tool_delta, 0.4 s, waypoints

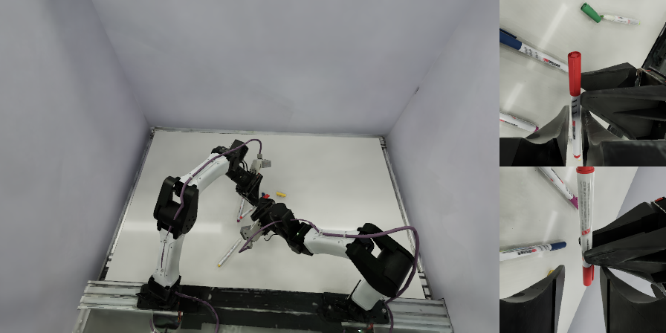R 42 885 434, -57 53 63, -35 -85 40, 37. L 18 881 445, 67 70 -23, 47 -65 -60, 9. Camera 978, -1 82 57, 100 1 0

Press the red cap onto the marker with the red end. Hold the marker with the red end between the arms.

R481461454521496512501 L498493500513501491491
